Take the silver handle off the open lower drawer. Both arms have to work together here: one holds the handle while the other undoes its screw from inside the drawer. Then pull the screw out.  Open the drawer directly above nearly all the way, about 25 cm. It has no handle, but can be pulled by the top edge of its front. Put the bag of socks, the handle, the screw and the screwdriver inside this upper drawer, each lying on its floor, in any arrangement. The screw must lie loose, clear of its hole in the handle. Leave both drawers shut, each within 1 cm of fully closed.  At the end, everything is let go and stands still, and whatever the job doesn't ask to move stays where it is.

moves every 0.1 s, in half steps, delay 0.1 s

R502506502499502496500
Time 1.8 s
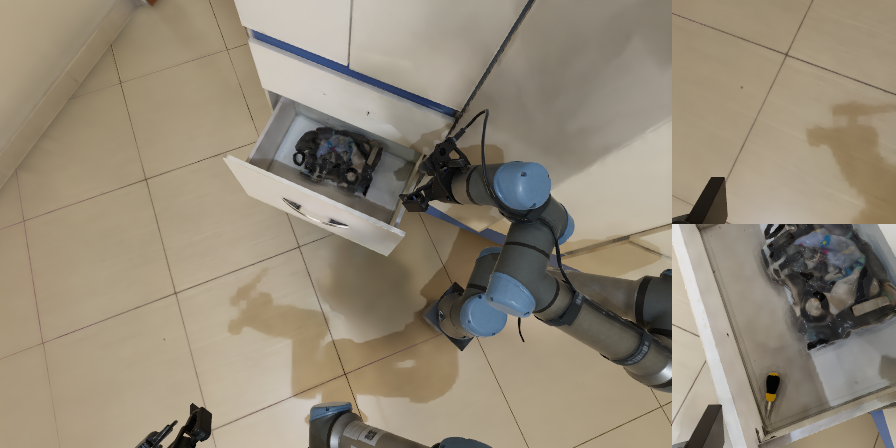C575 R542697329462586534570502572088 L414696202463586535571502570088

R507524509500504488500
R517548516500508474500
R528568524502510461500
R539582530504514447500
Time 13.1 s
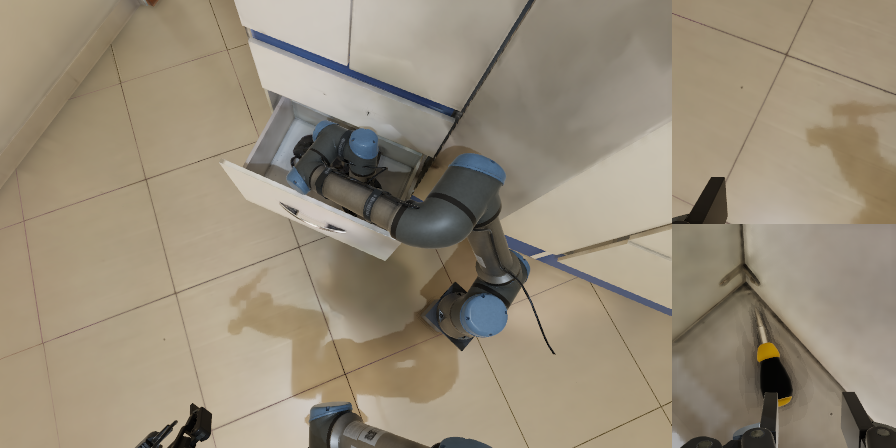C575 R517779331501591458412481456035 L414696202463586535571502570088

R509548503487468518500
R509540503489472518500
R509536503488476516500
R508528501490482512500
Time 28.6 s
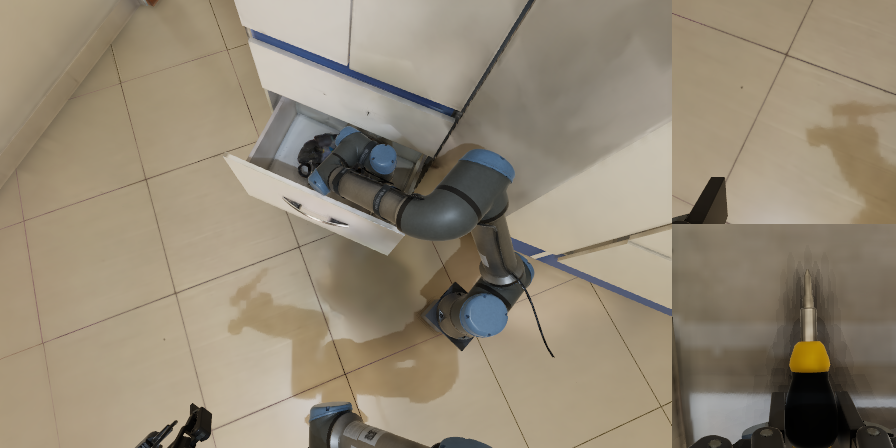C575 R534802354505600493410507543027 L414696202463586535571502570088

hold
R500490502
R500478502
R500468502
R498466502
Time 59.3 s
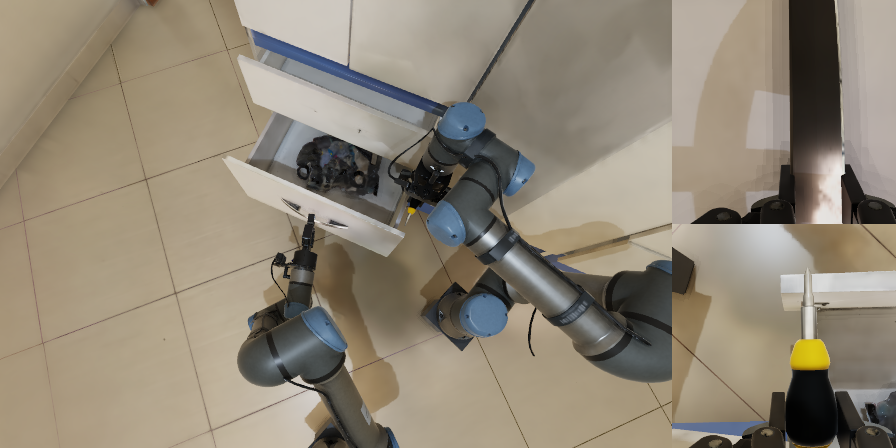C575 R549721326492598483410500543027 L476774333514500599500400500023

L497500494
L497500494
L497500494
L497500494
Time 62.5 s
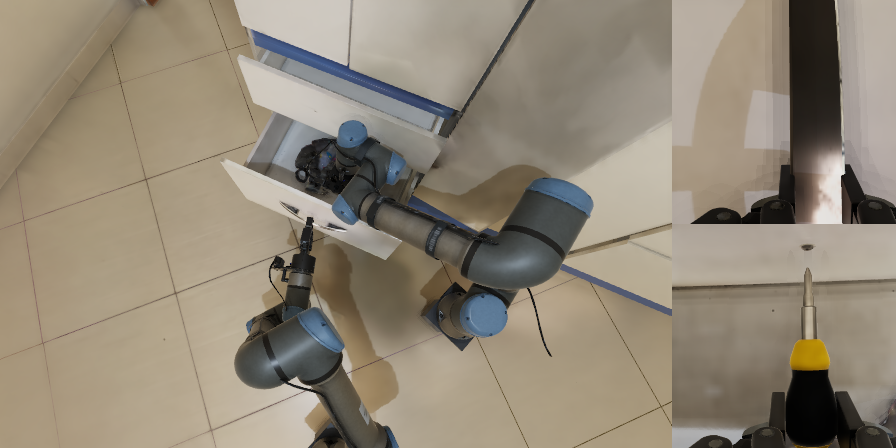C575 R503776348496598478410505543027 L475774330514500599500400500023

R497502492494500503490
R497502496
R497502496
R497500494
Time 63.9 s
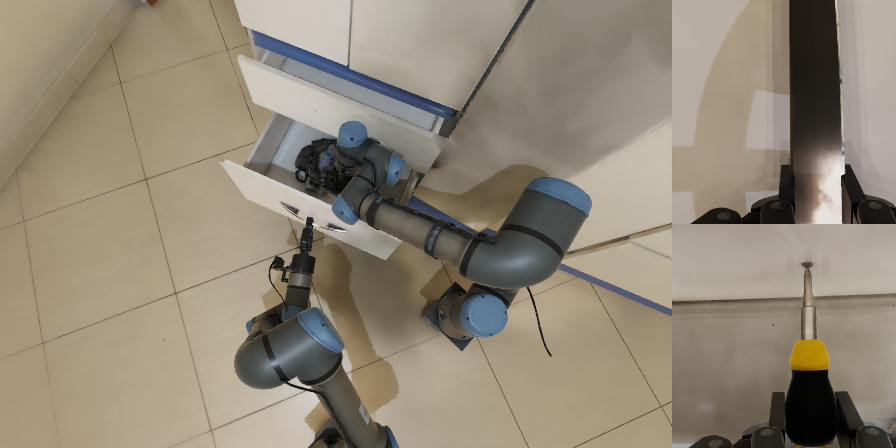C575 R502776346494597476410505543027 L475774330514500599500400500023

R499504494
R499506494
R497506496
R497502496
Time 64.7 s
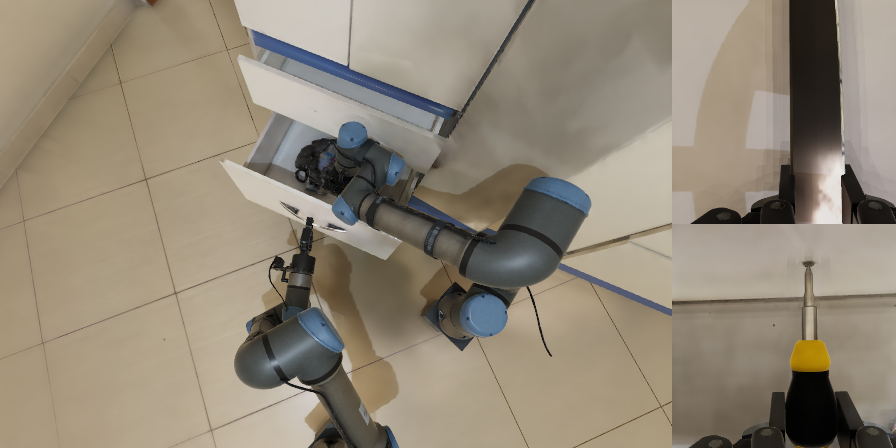C575 R503777346494597475410506543027 L475774330514500599500400500023

R497498496
R497498496
R497498496
R498498498
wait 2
R498498500506500515490
R498498502513500528490
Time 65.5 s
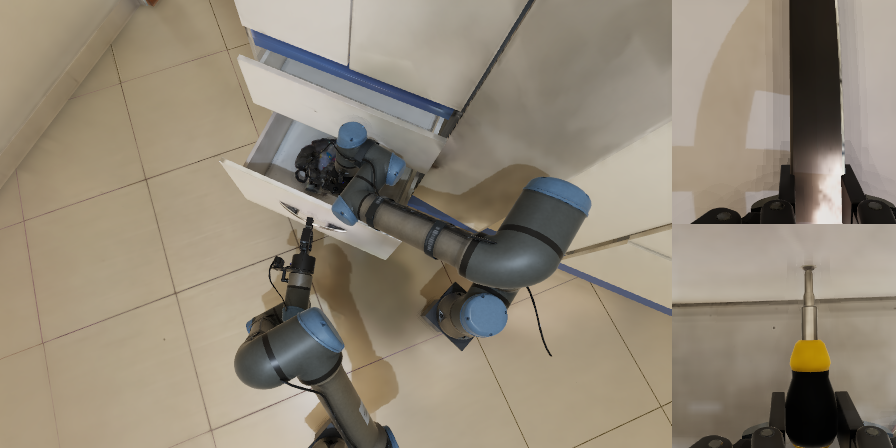C575 R502777345493597476410504542027 L475774330514500599500400500023

R498498502516500538490
R498500502516500538490
R498500502516500538490
R498498502518500538490
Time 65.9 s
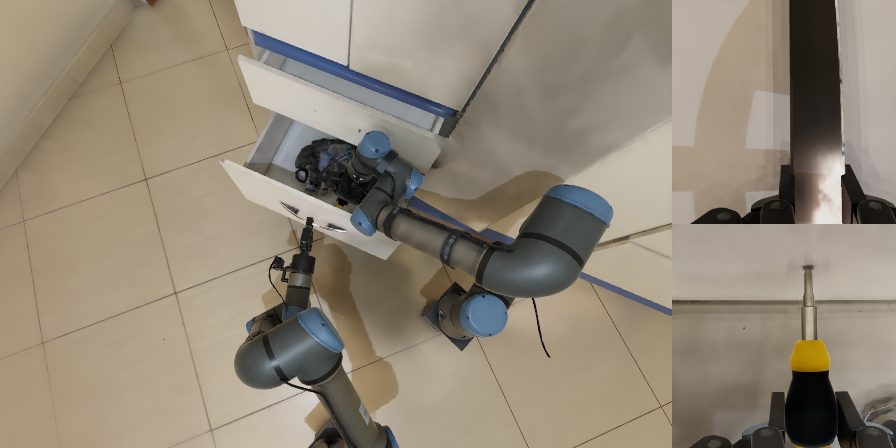C575 R502777346469594486412477541027 L475774330514500599500400500023

R498498500518500536490
R498498500518500538490
R498500500510500525490
R500500498504500510490
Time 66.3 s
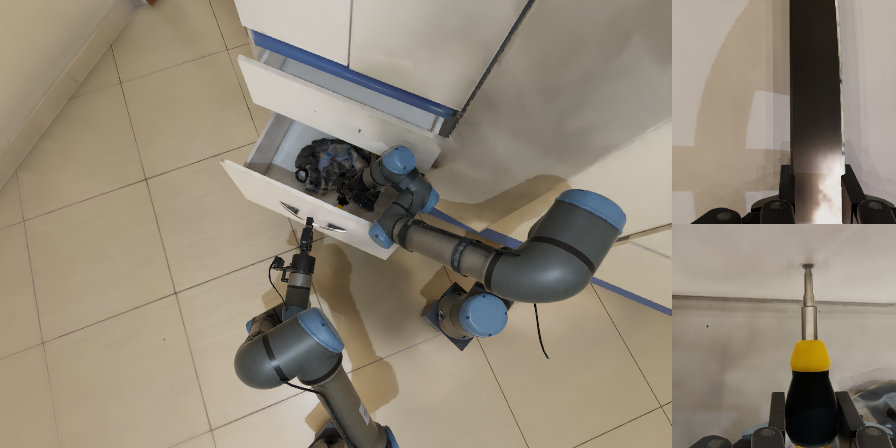C575 R501776346448586496420453538027 L475774330514500599500400500023

hold
hold
hold
hold
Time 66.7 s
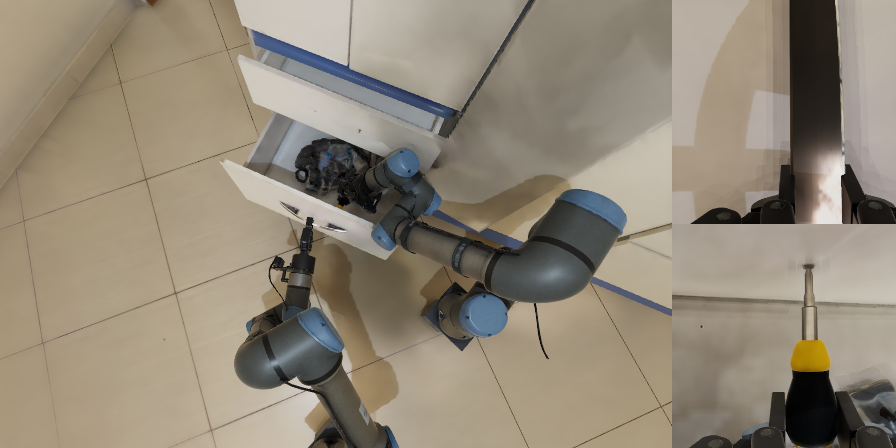C575 R501776346449586496420454538027 L475774330514500599500400500023

R500502502498500498490
R501502504497500496490
R503502504497500494490
R503500506497500492490
R503500506497500492490
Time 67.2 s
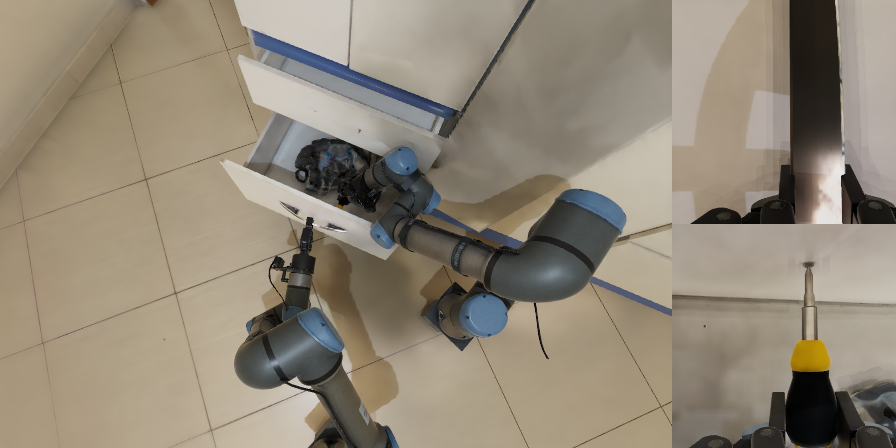C575 R502777346452587494418457539027 L475774330514500599500400500023

R503498508497500492490
R503500506
R503500506496500488490
R503502506491500479490
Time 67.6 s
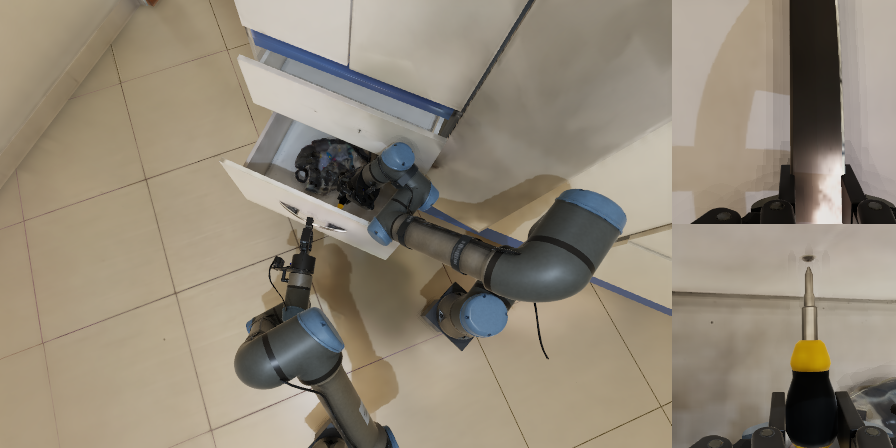C575 R502776347455589492417462540027 L475774330514500599500400500023

R503502506491500481490
R503502504490500477490
R504502499487500472490
R502500500484500462490
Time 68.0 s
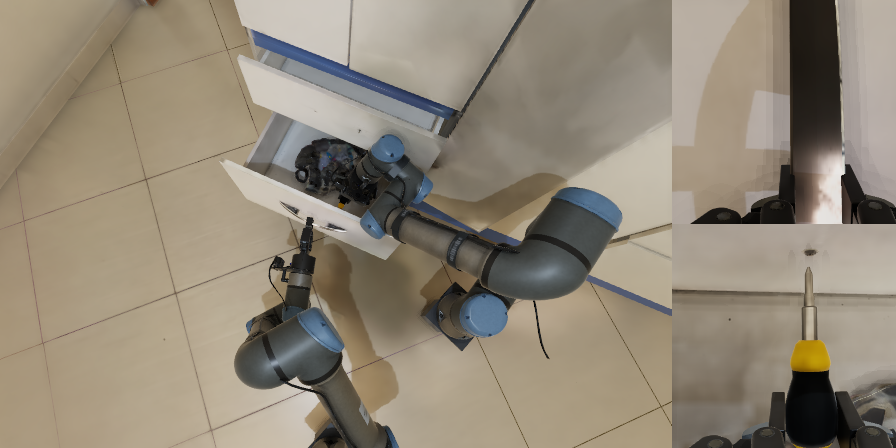C575 R503776347467594487412475541027 L475774330514500599500400500023

R502502500482500462490
R502504500482500462490
R502502502482500462490
R504502499484500462490
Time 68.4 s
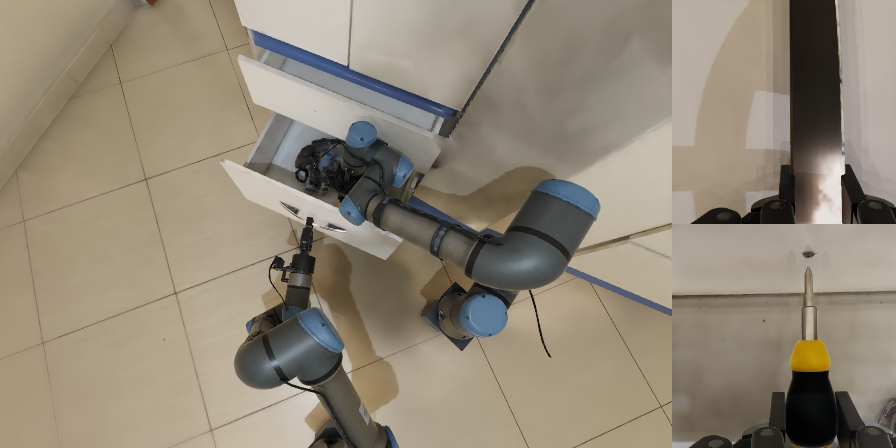C575 R503776347490597476409501542027 L475774330514500599500400500023

R502500502484500462490
R502502500484500462490
R502502502482500462490
R504502499482500462490
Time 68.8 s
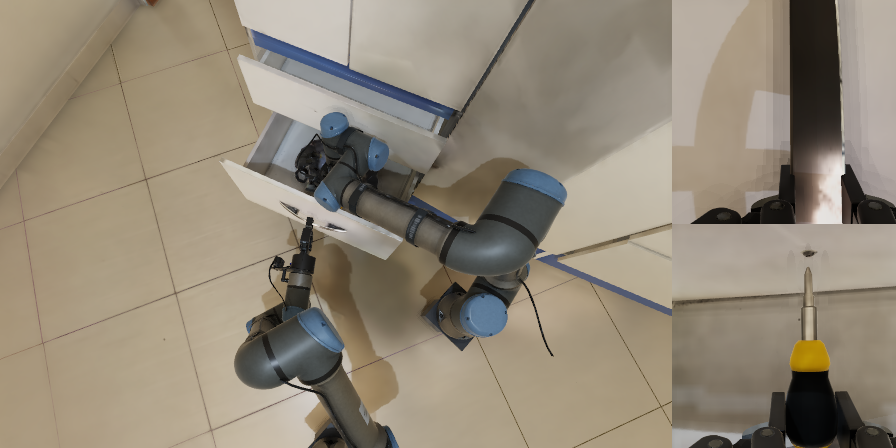C575 R504776347516592464414531540027 L475774330514500599500400500023

R504502501482500462490
R502502500484500460490
R502500500484500462490
R502500500484500462490
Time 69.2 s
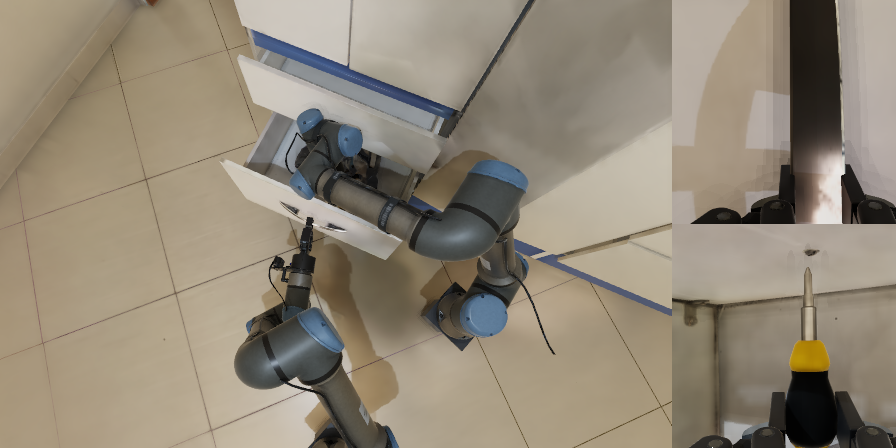C575 R504776347538581454425555536027 L475774330514500599500400500023

R502500502482500462490
R502502502482500460490
R502502500482500462490
R502502500484500462490
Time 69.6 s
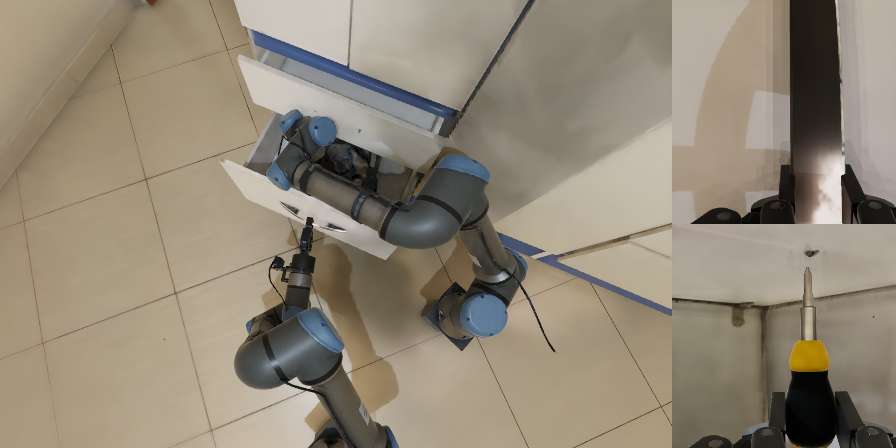C575 R504775347553566447438573529027 L475774330514500599500400500023

R502500500484500462490
R502500502484500462490
R502500502482500462490
R500502502488498476490
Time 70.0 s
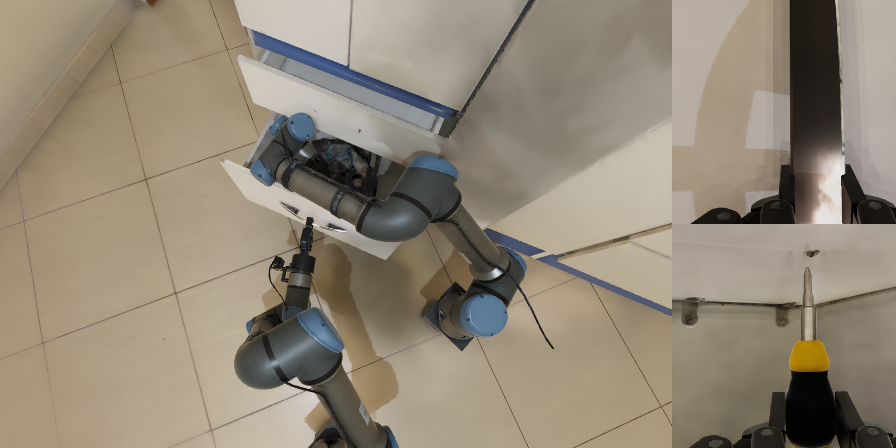C575 R505775346568543440460590519027 L475774330514500599500400500023

R500504500494498489490
hold
hold
hold
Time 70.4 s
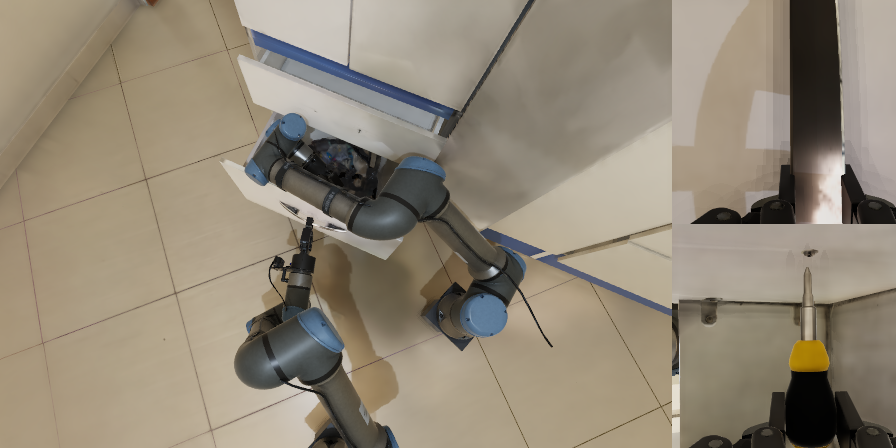C575 R505775346570538440464592517027 L475774330514500599500400500023

hold
R498500500
R496500499
R493498497
R493500495
R495500495
R497500494
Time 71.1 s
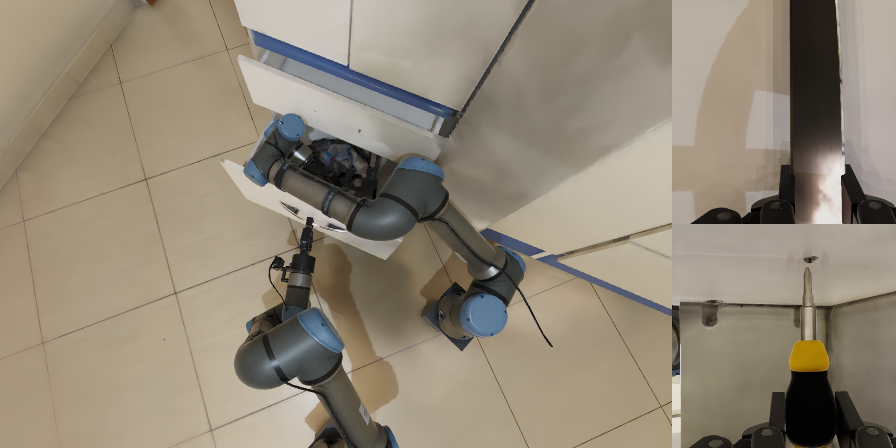C575 R504775346570538440464592517027 L475774330514500599500400500023

R497500494
R497500494
R497498494
R497498494
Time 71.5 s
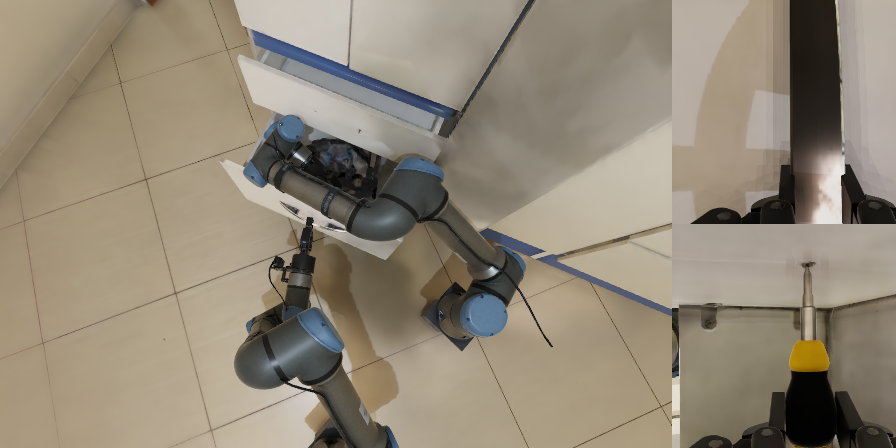C575 R504775345570538440465592516027 L475774330514500599500400500023

R495498495
R495498497
R497498496
R499498496
R501500496
R501500496
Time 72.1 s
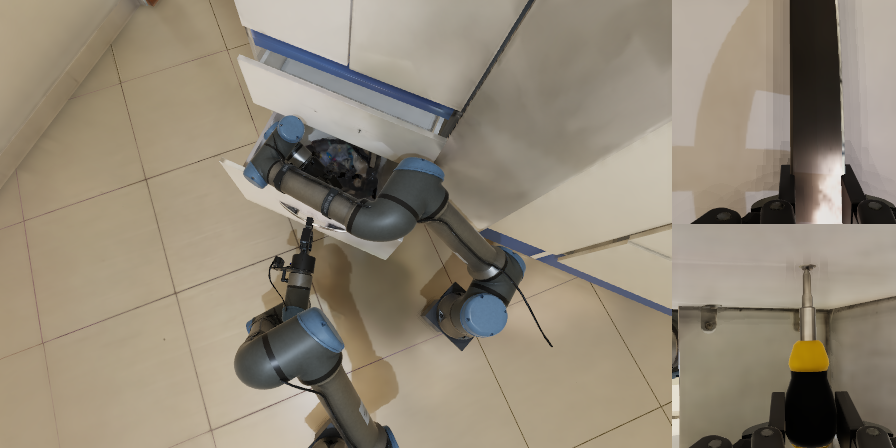C575 R504775345570538440464592517027 L475774330514500599500400500023

R501500496
R501498496
R500498498
R496496499
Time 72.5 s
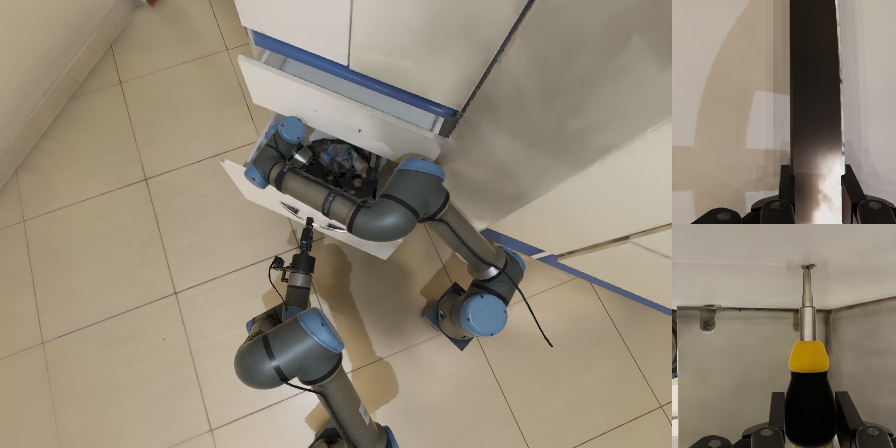C575 R504776344570538440464592517027 L475774330514500599500400500023

R494496501
R496496501
R498500500
hold
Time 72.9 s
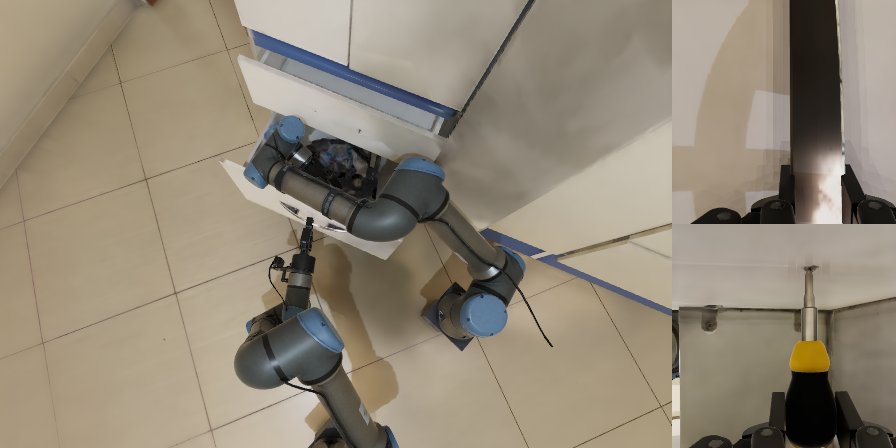C575 R504775345570538440464592517027 L475774330514500599500400500023

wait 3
R498500498506500515490
R498502498513500530490
R498500498516500540490
R498498498516500540490
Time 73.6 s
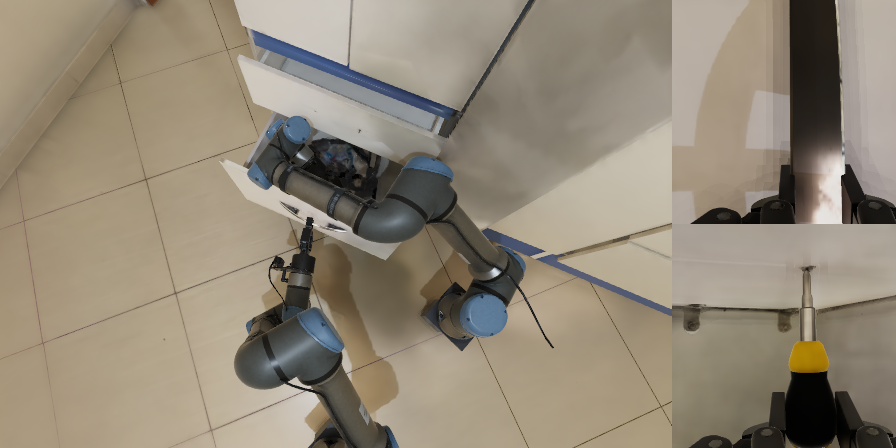C575 R504776345565549442454586521027 L475774330514500599500400500023

R498498498516500540490
R498498498518500540490
R498498498518500540490
R498498498518500538490
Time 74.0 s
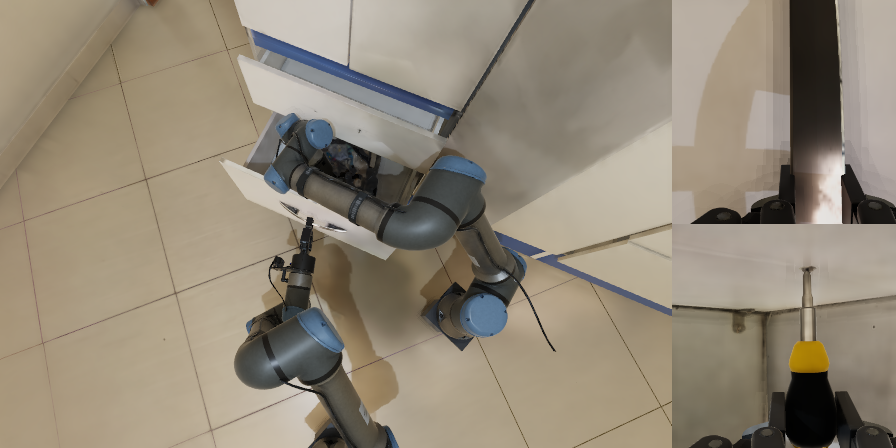C575 R503776345548572450432567531027 L475774330514500599500400500023

R498498498516500540490
R498498500516500540490
R498498500518500540490
R498498500518500538490
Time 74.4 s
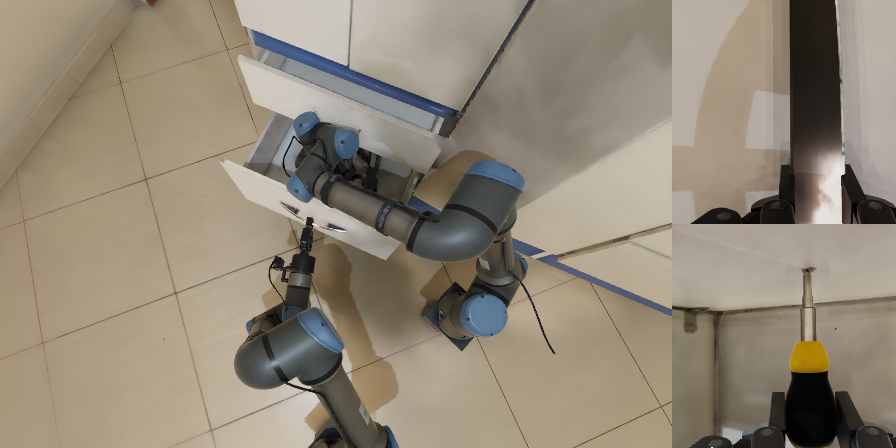C575 R503776345531585458420547536027 L475774330514500599500400500023

R498496500518500538490
R498498498516500540490
R500498498518500540490
R500498498518500540490
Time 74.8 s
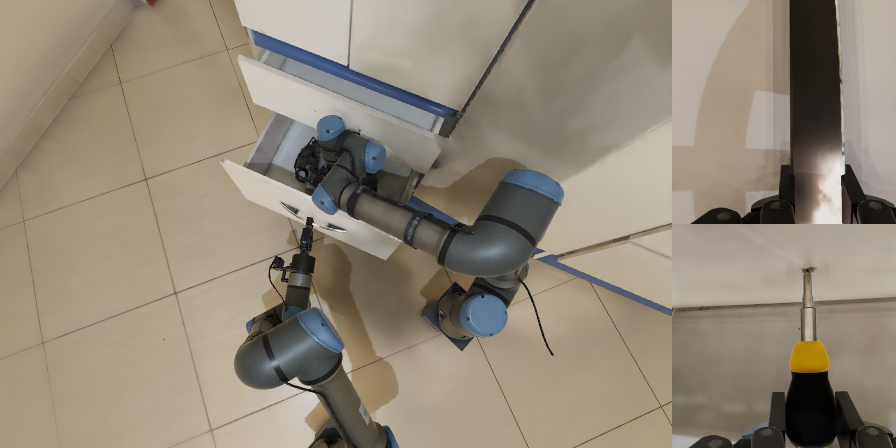C575 R502777345505595469411518541027 L475774330514500599500400500023

R498496500518500538490
R498498500516500540490
R498498500516500540490
R500498498518500540490
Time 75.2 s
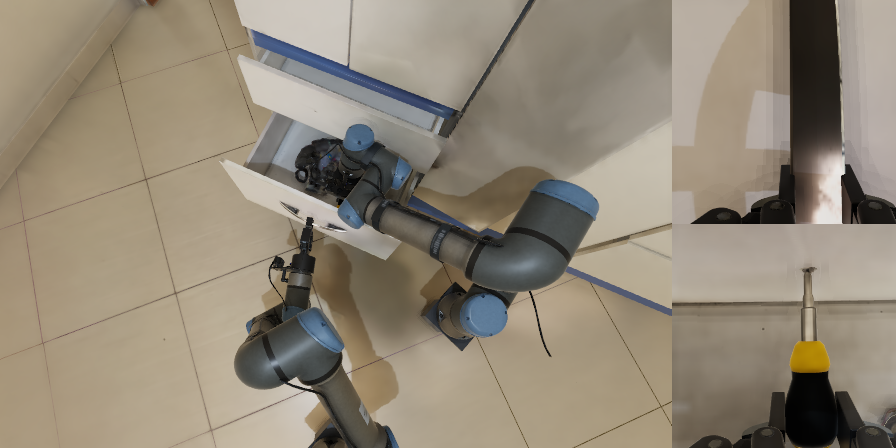C575 R502776345481596480409491542027 L475774330514500599500400500023

R500496500518500538490
R500496498518500538490
R498498498518500538490
R498498498518500540490
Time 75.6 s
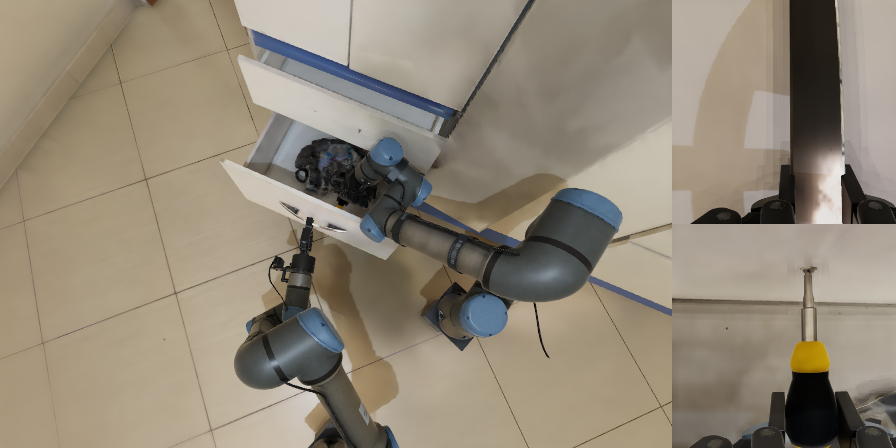C575 R501776346458591492415465539027 L475774330514500599500400500023

R500498498510498525490
R501498496504498512490
hold
hold
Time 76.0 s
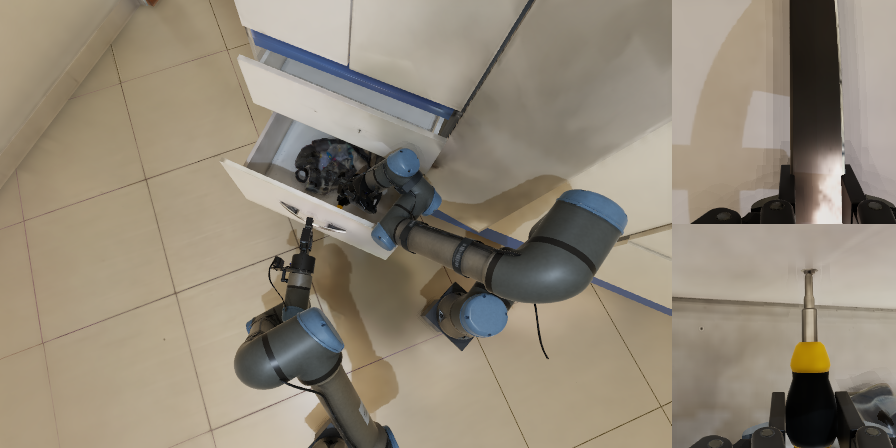C575 R501776346448586496420453537027 L475774330514500599500400500023

hold
hold
R502498498497500496490
R502496498497500494490
R504494497497500492490
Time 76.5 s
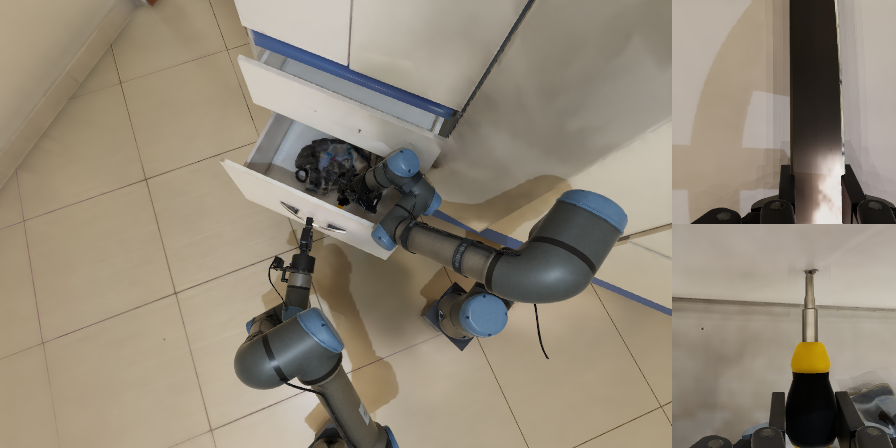C575 R502776345450587495419455537027 L475774330514500599500400500023

R504494499497500492490
R504492501
R504492501
R505492503
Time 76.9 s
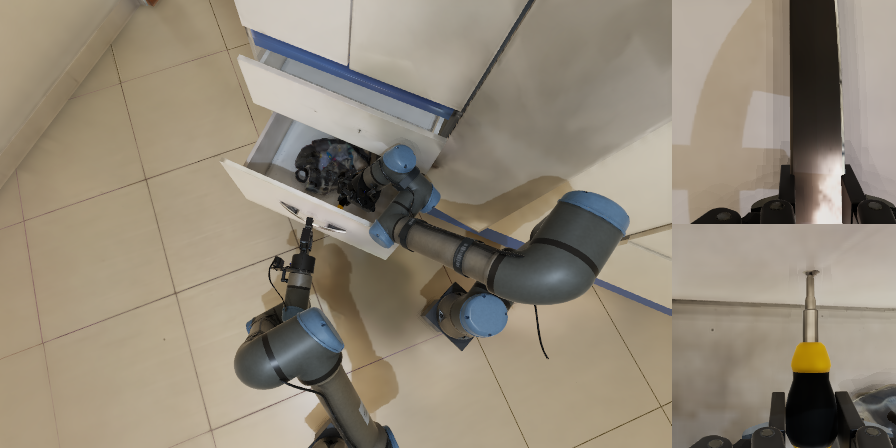C575 R502775345453588493417459538027 L475774330514500599500400500023

R505492503
R505494505
R503492506
R503494504
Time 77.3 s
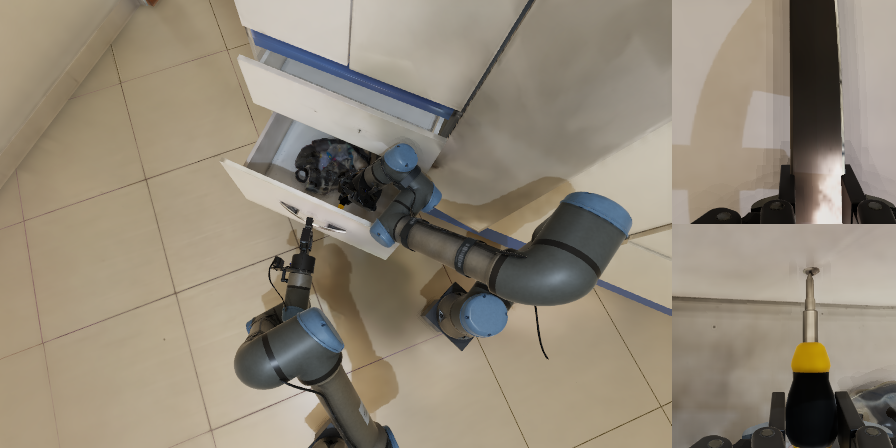C575 R503774346453588493417459538027 L475774330514500599500400500023

R502496502
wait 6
R500498502 L502500498
R501498504502502500490 L499500496
R503498504 L499500494
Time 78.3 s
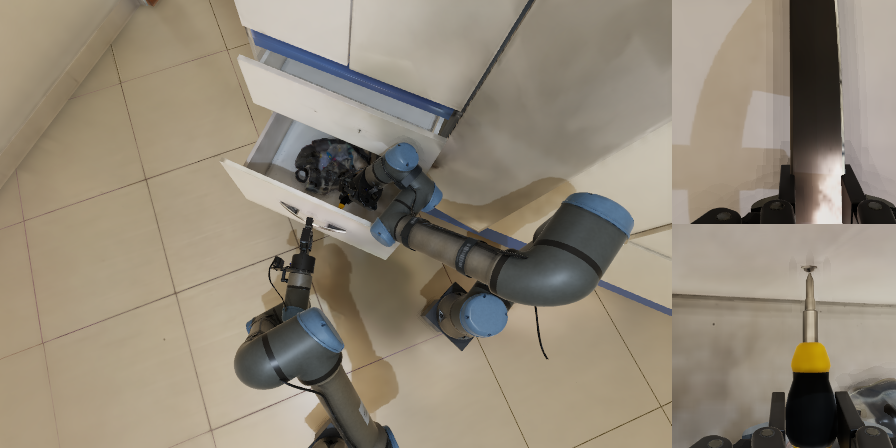C575 R503774346453588494417459538027 L475774330514500599500400500023

R501498504504502499490 L499500494
R502498502 L499500494
L499500496
R500498502502500500490 L501500496
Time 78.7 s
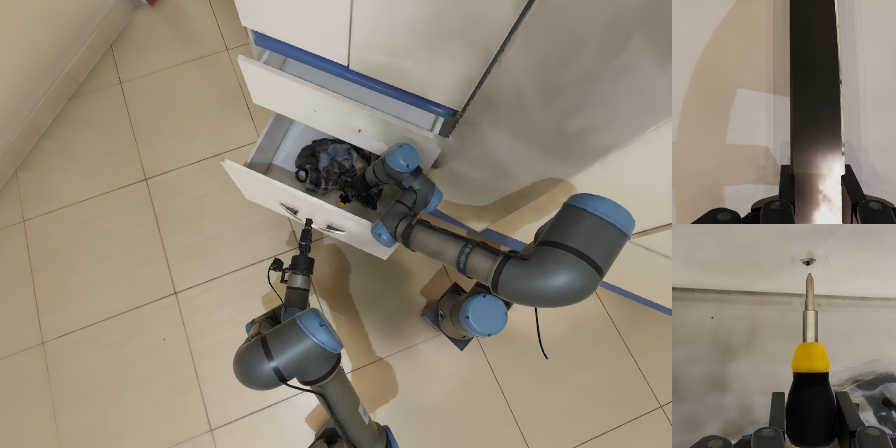C575 R504773347453588496417458538027 L474774329514500599500400500023

R500498502504500497490 L501498496
R503498504 L501498494
L499500494
R500498502502500500490 L499500494
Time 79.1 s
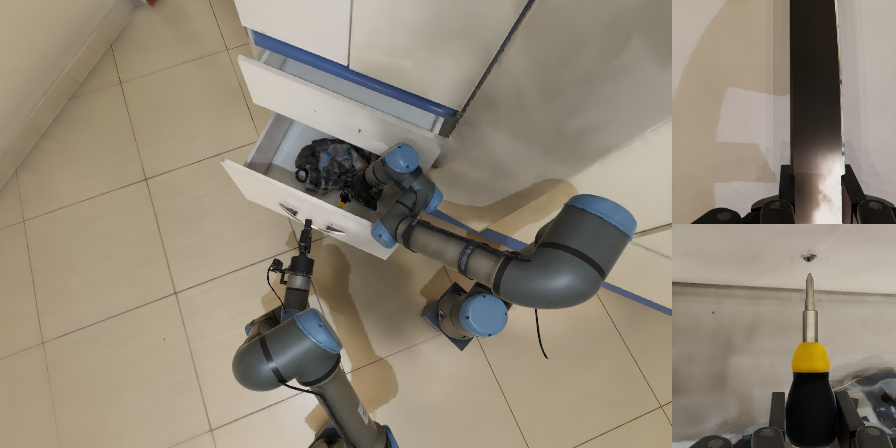C575 R504773348454589497417459537027 L474774328514500599500400500023

R500498502 L501500496
hold
hold
hold
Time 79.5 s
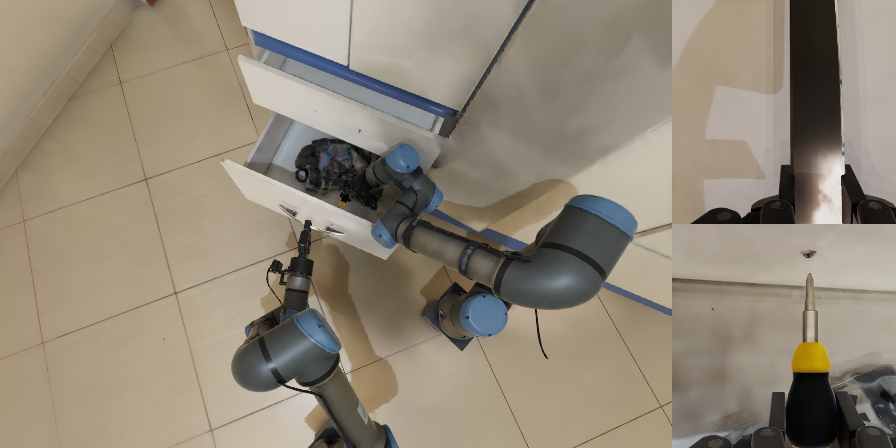C575 R504773348454589498417458537027 L474774328514500599500400500023

hold
hold
hold
hold
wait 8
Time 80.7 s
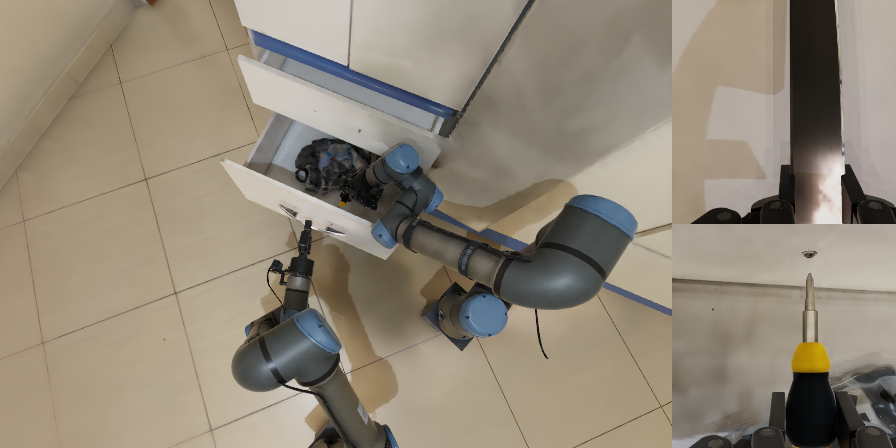C575 R504773348454589498417458537027 L474774328514500599500400500023

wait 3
R500498500502498500490
R498498502504496499490
R499496504506492497490
R497496507508490497490
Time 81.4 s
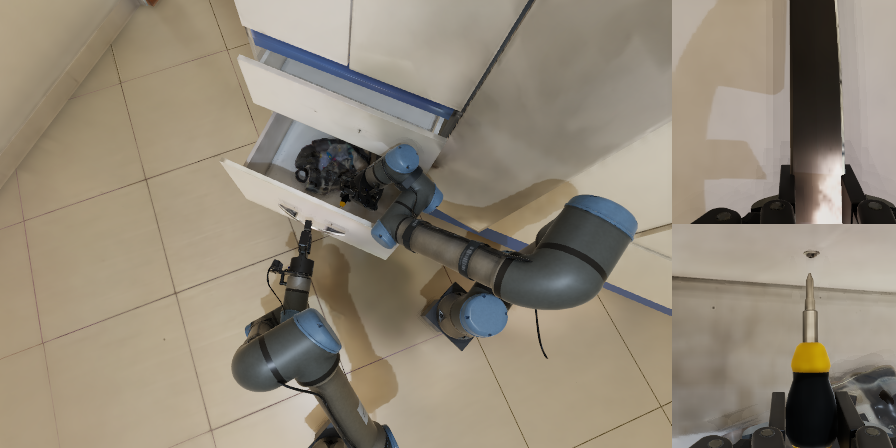C575 R504773348455589498416458534027 L474774328514500599500400500023

R495492507510486496490
R495490509512482496490
R495488509514480496490
R494488511515476496490
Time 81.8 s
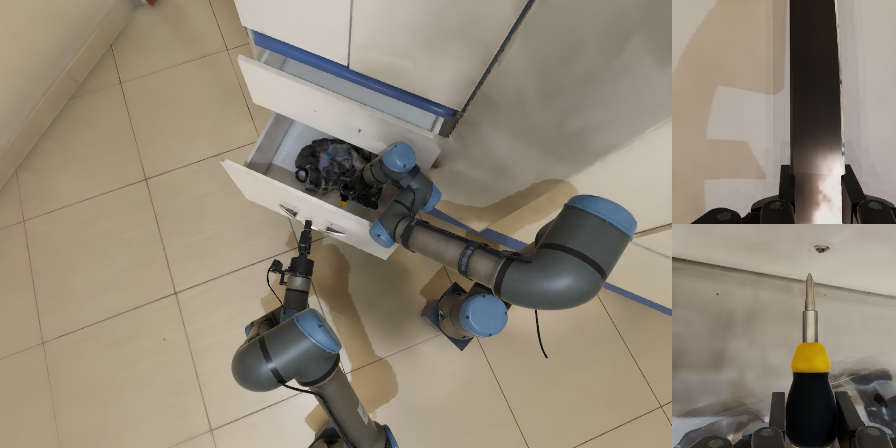C575 R504772349458591500412459523027 L474774328514500599500400500023

R494488511515474496490
R494486513515472494490
R494486513517470493490
R494484513519468491490
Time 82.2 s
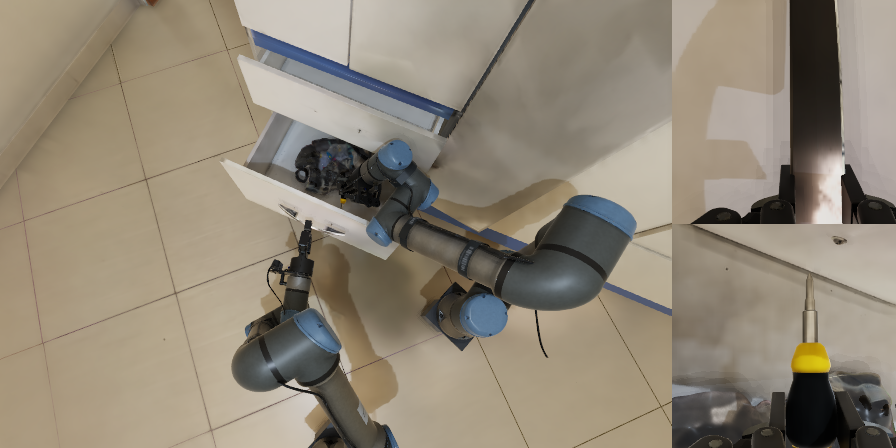C575 R503770351461592501408461503027 L474774328514500599500400500023

R494482513519464491490
R494478513521462491490
R492478513521460491490
R492476513520458489490
